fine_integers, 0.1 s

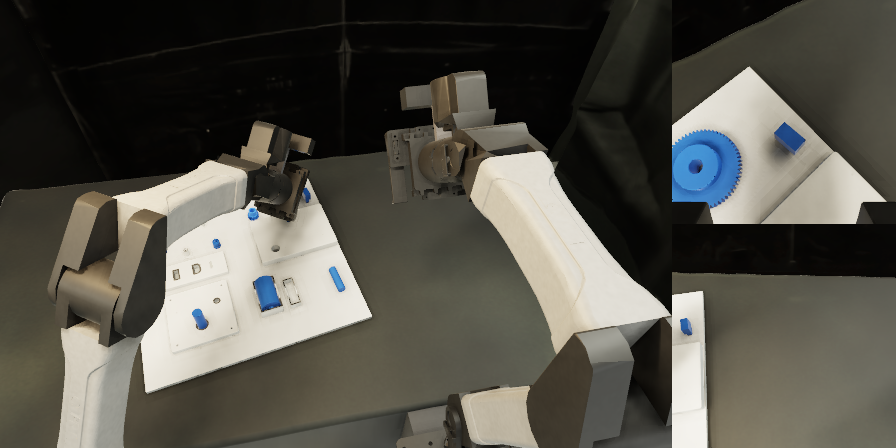R 331 -252 204, 71 0 -71, 0 -100 0, 74. L 466 -45 41, 55 -35 -76, -55 -84 -1, 25. Camera -123 -30 716, 63 -12 -77, -18 -98 0
33075,-25227,20377,28999,-65,12029,7385,46628,-4537,4145,26651,-7959,9877,2485

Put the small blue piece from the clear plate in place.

33075,-25226,20373,29001,-66,12026,7386,46454,-4283,3836,26786,-7858,9701,2534
